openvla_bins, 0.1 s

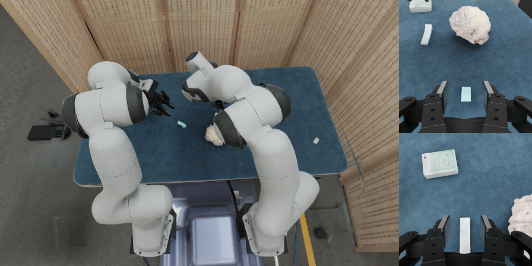R 128 -149 1208, 49 54 68, -32 84 -43, 35. L -151 -116 1184, 75 48 46, -27 85 -45, 38. Camera 1126, -2 -46 -89

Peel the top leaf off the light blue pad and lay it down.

done
